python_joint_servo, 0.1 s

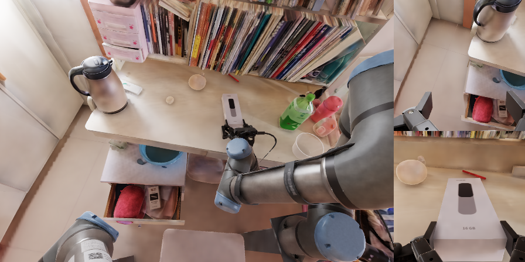R joints -31 -112 -136 -145 -28 207, 501 -267 49, 96 -12 -25, -12 -99 3, 75. L joints -44 -54 -111 -85 70 40, 376 447 416, 47 -2 -88, 1 -100 2, 88. Camera 57 42 770, 49 -15 -86, -17 -98 7
right.servo_j([-0.549, -1.955, -2.366, -2.531, -0.492, 3.604])
right.gripper.move(0.075)
left.servo_j([-0.769, -0.946, -1.929, -1.487, 1.213, 0.707])
left.gripper.move(0.088)

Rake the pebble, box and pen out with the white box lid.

right.servo_j([-0.738, -1.980, -2.232, -2.520, -0.641, 3.374])
right.gripper.move(0.035)
